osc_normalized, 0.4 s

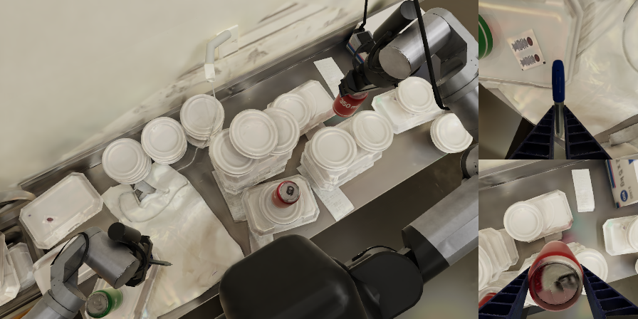R 379 -473 331, 30 -9 -95, -25 -97 1, 66. L 287 216 127, 0 0 -100, 79 -61 0, 13. Camera 140 10 1059, 29 -16 -94, -49 -87 0

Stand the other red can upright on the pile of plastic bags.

[-0.129, 0.333, 0.102, 0.014, 0.033, 0.258, -0.05, 0.080, 0.219, 0.024, 0.001, 0.004, -0.134, 1.00]
